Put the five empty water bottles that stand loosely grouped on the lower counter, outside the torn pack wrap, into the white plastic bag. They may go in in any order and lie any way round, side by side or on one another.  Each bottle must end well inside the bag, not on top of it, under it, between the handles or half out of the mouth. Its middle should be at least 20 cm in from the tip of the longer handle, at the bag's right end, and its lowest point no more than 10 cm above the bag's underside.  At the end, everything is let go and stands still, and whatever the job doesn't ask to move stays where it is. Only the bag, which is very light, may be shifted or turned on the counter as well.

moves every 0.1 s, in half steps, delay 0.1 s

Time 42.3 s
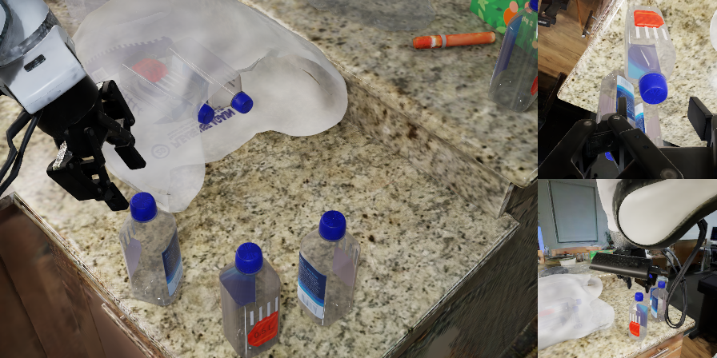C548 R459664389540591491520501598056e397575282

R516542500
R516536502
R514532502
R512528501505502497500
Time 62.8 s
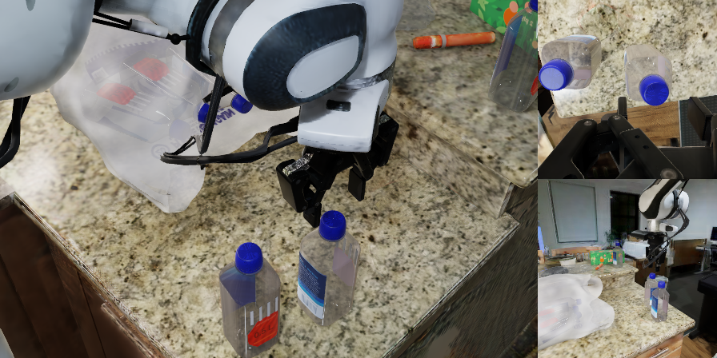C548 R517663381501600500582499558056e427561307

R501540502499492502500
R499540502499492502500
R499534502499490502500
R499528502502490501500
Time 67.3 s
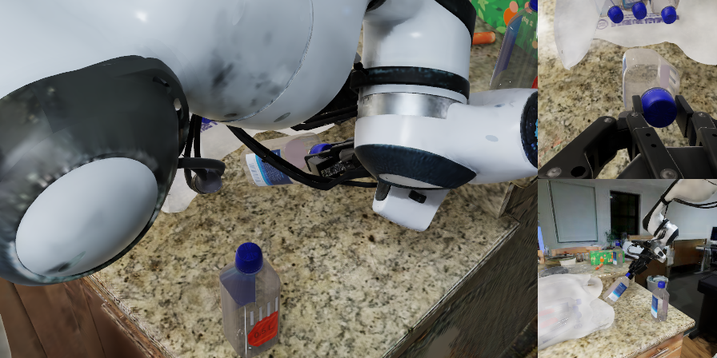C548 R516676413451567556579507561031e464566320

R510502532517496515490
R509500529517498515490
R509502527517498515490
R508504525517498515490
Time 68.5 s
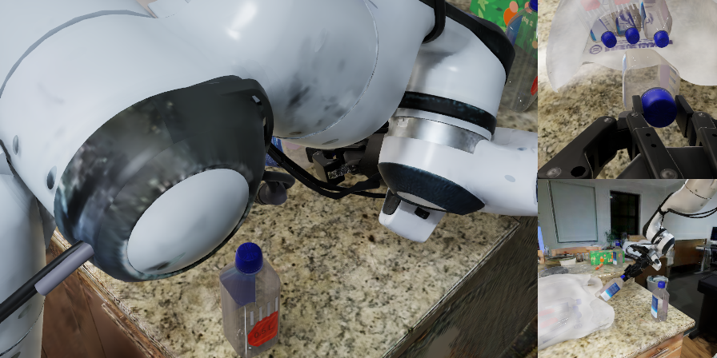C548 R516679420444554563578509562031e474571324

R507496506505498503490
R503500505
R501502504
R499500504
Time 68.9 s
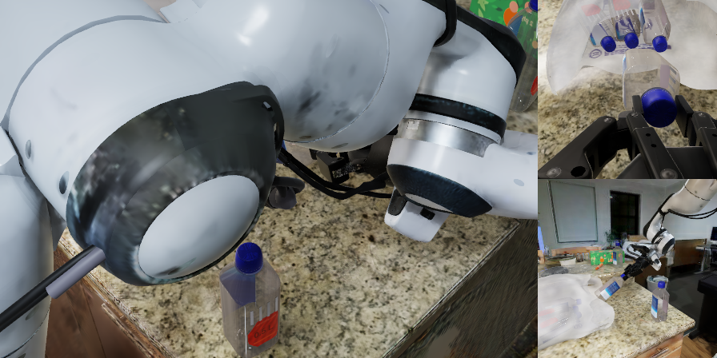C548 R517678421442551564577509563031e475572324

hold
hold
hold
hold
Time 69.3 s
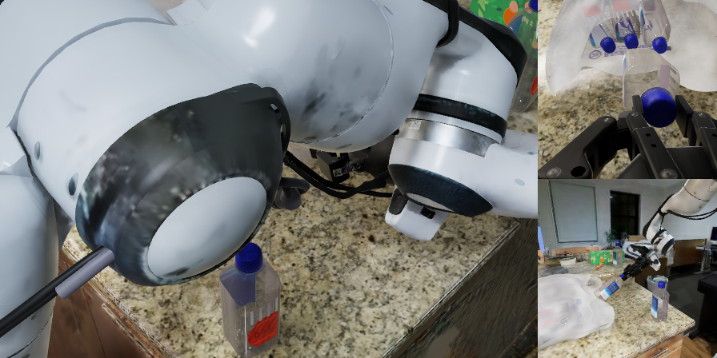C548 R517678422442551564577509563031e476573324

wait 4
R496510514507506512490
R497520528514512524490
R495532542522516535490
R496546548525516540490
R493552560529516541490
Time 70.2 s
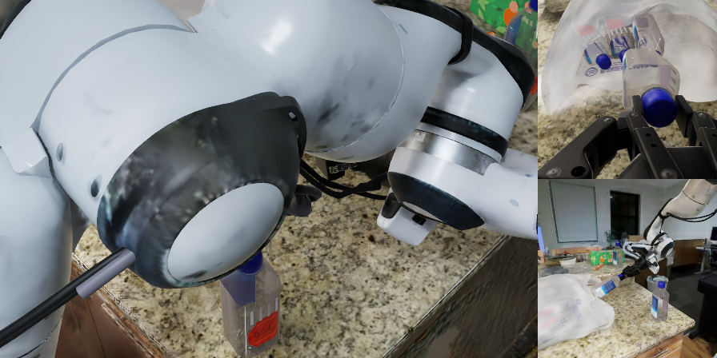C548 R516679425441540570580513559031e480575326

R494550571529514541490
R485542583526512536490
R476534591523508531490
R475524578517504523490
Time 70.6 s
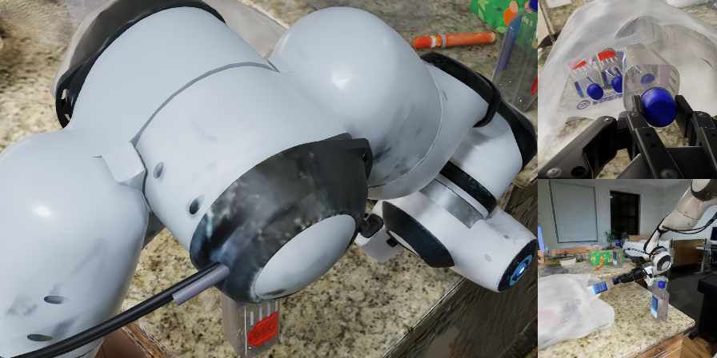C548 R513685434441518579581522555031e490584329

R469516579512500516490
R463510579510498511490
R465506571508498508490
R456506575507494506490
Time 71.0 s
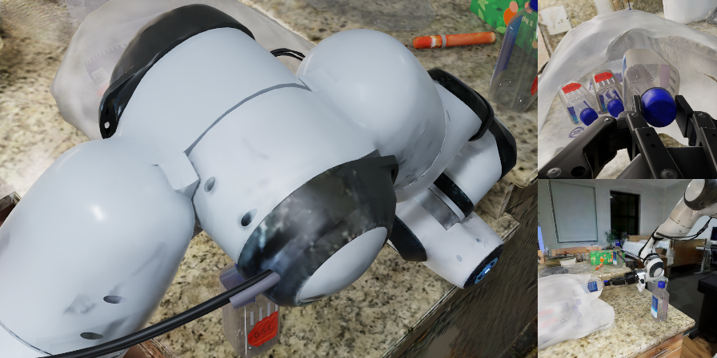C548 R509685445441507581579525556031e494590333

R449508576505492503490
R456512567504492501490
R444518564507488498490
R434524561510486494490
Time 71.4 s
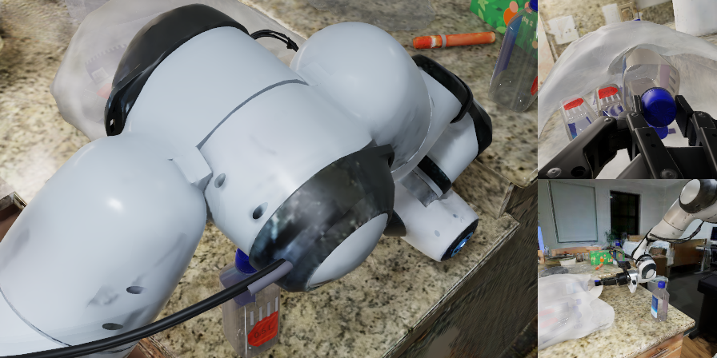C548 R501683454438502578576524560031e494593338

R441528553510486494490
R431532550513480489490
R425534551517472484490
R441530536512476485490
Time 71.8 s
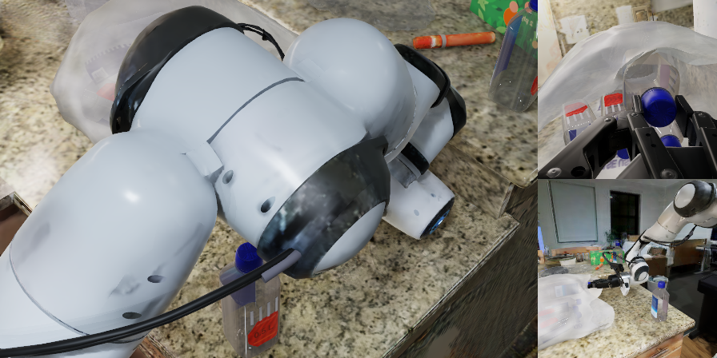C548 R492684462433498574572518567031e494597342

R439530534515470483490
R441530528515468481490
R451528520512472485490
R453528513512476487490
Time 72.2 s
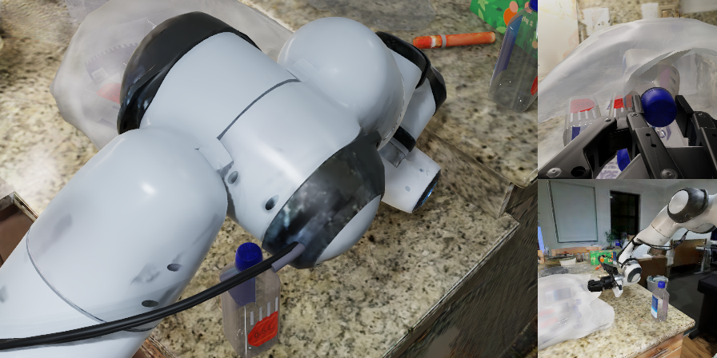C548 R484685467424498565565507576031e494602347

R453528504509480490490
R455526499509482490490
R460526496506484491490
R464524497504486493490
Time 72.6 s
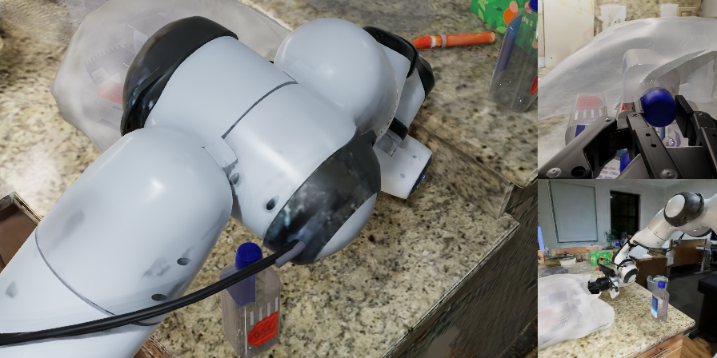C548 R478685468419497559559501581031e494604350

R466522495504486493490
R468522496504486493490
R468524496504486493490
R468524496502488492490
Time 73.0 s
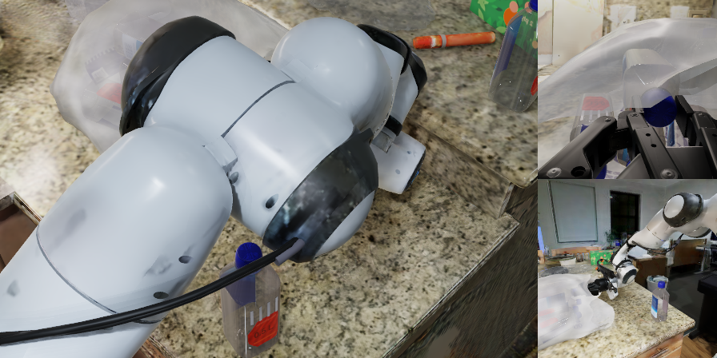C548 R475685468417497556556497583031e494605351

R474524497502490494490
R480524497500490494490
R485524496499492496490
R486522496499492496490
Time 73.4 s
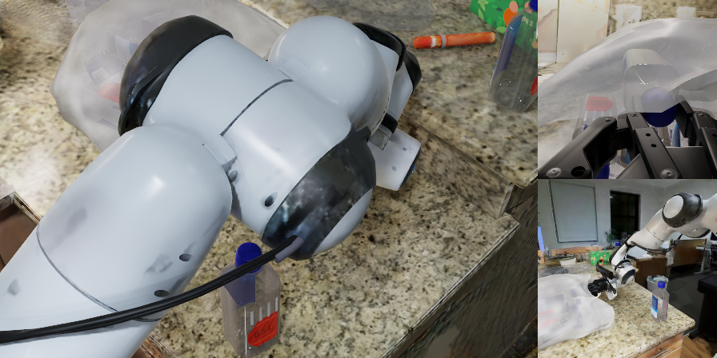C548 R473685468416497554554495584031e493605351

R488522497499494496490
R488522497499494496490
R490520497499494498490
R492516500
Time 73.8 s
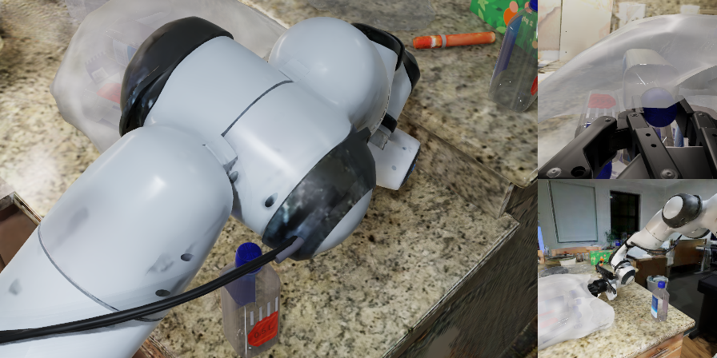C548 R472687467415498553553495585031e494606352

R498510501
hold
hold
R503498497
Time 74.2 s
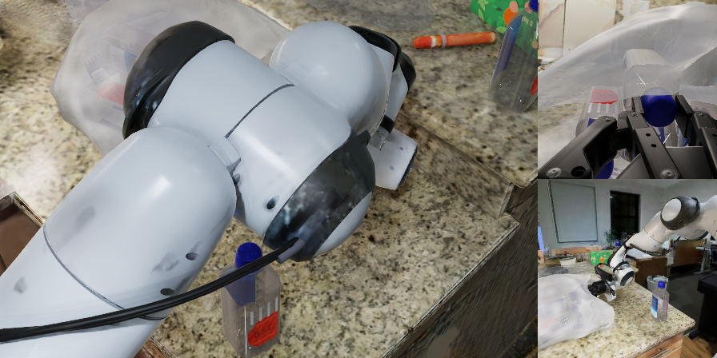C548 R471688468414498551551495586031e494608353

R501498496
R499498496
hold
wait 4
R501498498498500499525
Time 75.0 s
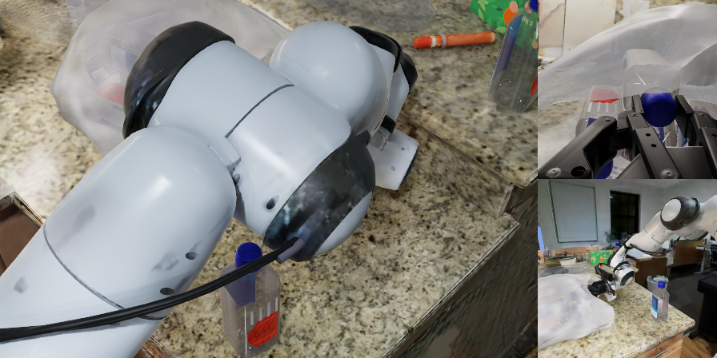C548 R471688468414498551551495586031e494608353

R501498498498500499525
R501496498498500499525
R500498500498500499517
R498498499498500499508
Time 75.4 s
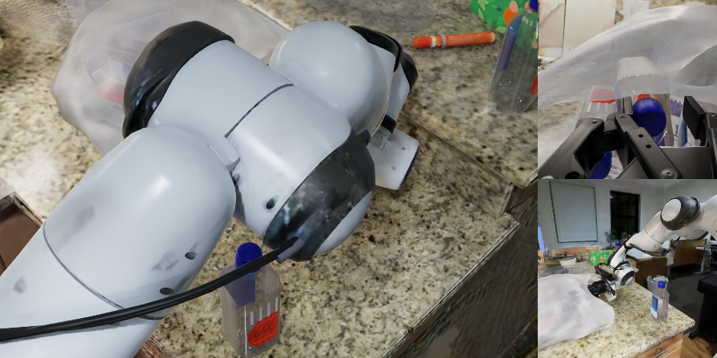C548 R471688468414498551551495586052e494607353

hold
hold
hold
hold
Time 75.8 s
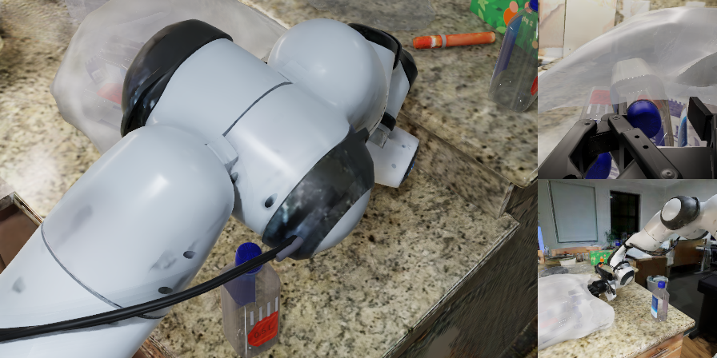C548 R471688468414499551551495586056e493607353

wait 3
R523508481494502490500
R547514463490502483500
R567518449486504476500
R572506438481506470500
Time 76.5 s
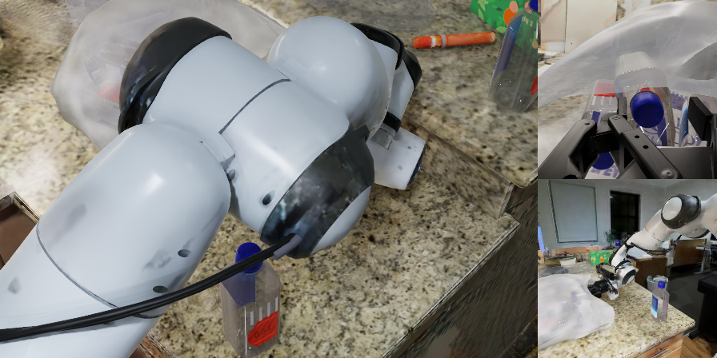C548 R474689465414503551551495586056e493605351

R568492431476508467500
R550486436477506469500
R539476432476508467500
R533472428474508466500
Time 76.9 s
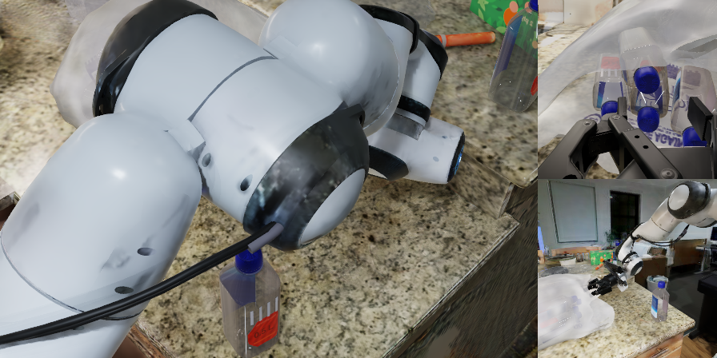C548 R485689456417521552552496585056e490595346

R522478438477508471500
R520474431475508469500
R520474425474510466500
R515482436477508471500
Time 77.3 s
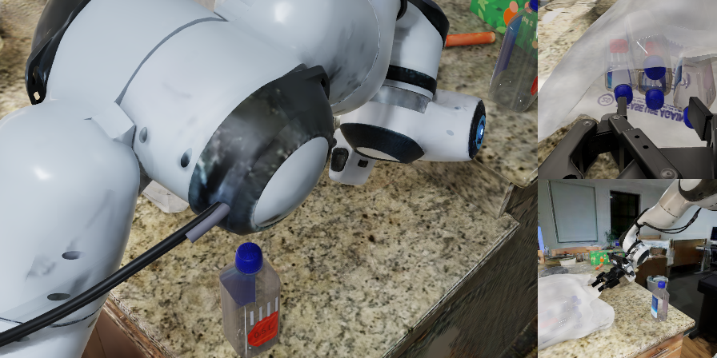C548 R491684446423538551555498584056e482583340

R512478431475508471500
R510476424471510468500
R506484437476508473500
R501478432475510471500
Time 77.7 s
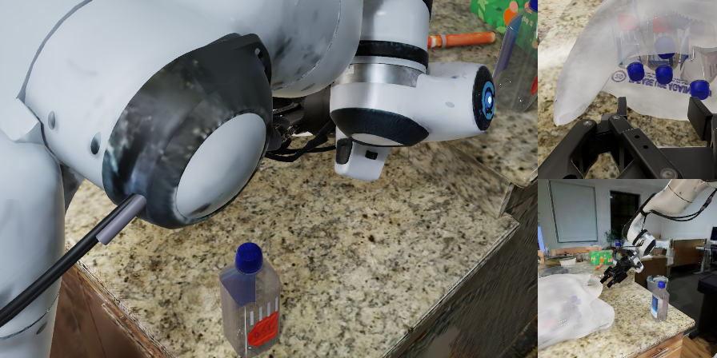C548 R494679436432555548558500581056e472573332

R501476424473510470500
R500484436476508473500
R500480430476510473500
R499478423473510470500
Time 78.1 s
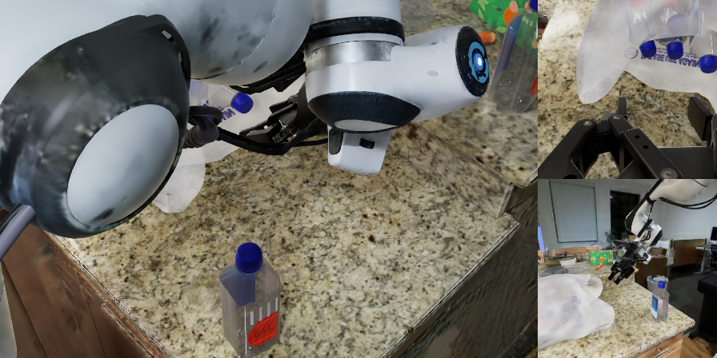C548 R495675426442569543562503579056e461566325

R499484434476508473500
R496480427476510473500
R495480422475512471500
R496486429478510474500
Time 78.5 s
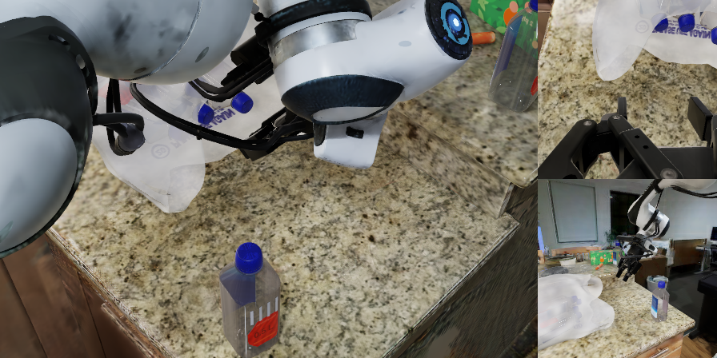C548 R496671416453580536566505575056e450562317

R493482424476512473500
R492482419475512471500
R494484428478512474500
R493484426477512471500
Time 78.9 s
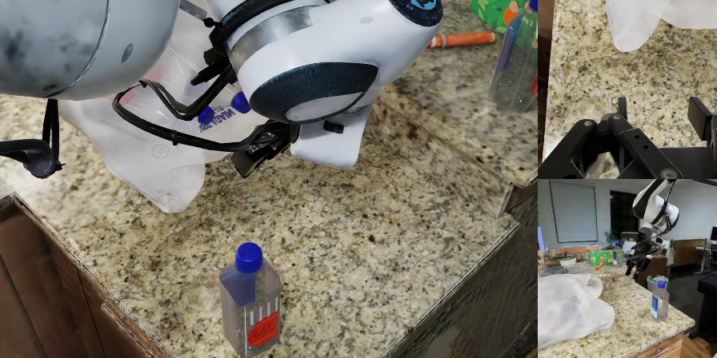C548 R495667403465589528571506570056e439560308

R492484419477512471500
R493488424476512473500
R495488418477512471500
R495490416476512473500
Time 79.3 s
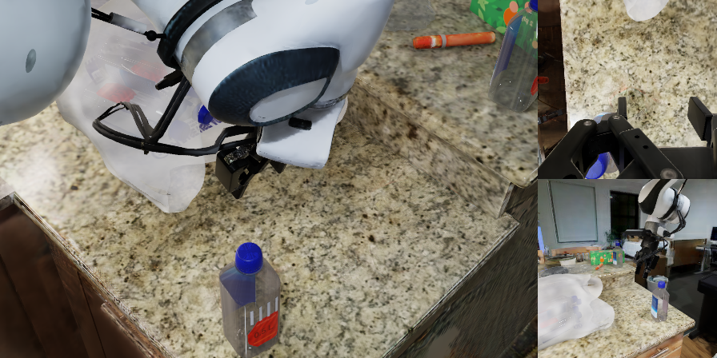C548 R494664392478595519576505565056e427561299

R495492418476512473500
R493494438482508481500
R493498447484506483500
R494500451485504488500
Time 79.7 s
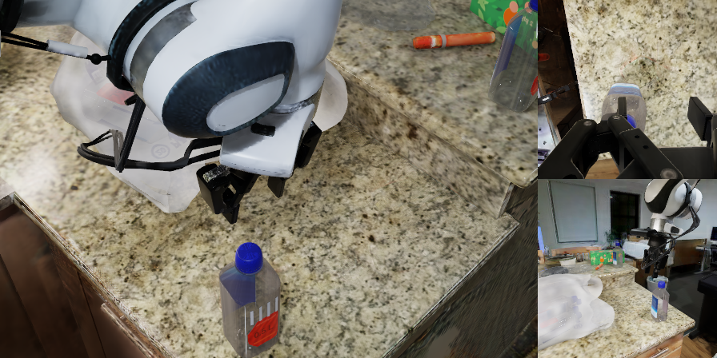C548 R494662382490599512581501559056e417564293

R498502454485504488500
R498502460484504490500
R498502467486502490500
R499500471487502493500
